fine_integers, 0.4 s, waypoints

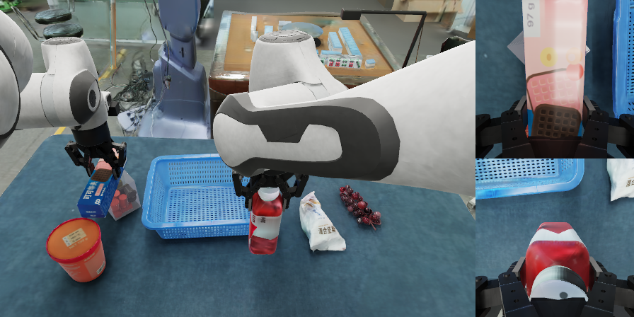R 359 -53 268, -1 0 -100, 4 -100 0, 55. L 507 340 185, -3 0 -100, 4 -100 0, 48. Camera -86 -12 771, 75 3 -66, 5 -100 2
35930,-5272,26776,-31406,-699,112,5490,50681,33974,18468,31393,563,-419,4843

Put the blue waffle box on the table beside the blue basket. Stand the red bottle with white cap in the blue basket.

44583,9039,26607,-31421,-1514,53,1504,45899,49662,17759,31450,694,-61,4841
